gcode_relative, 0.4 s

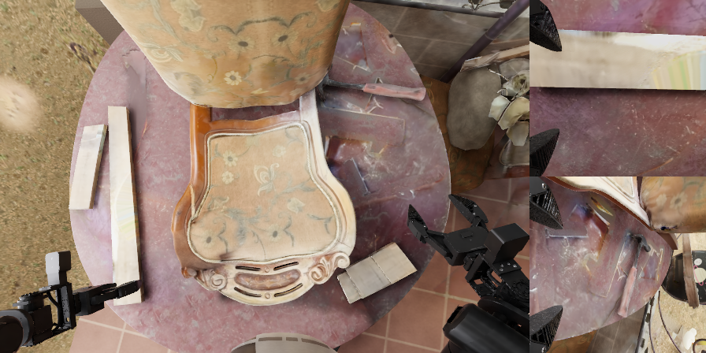R 375 -348 187, 78 19 -60, 25 -97 2, 92. L 145 440 59, 14 -30 -94, 16 -93 32, 92. Camera 302 5 890, 18 6 -98, 1 -100 -6

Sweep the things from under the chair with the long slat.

T2 G91 G1 X-21.3 Y16.0 Z-5.1 A10.8 B1.9 C0.0 S92.4
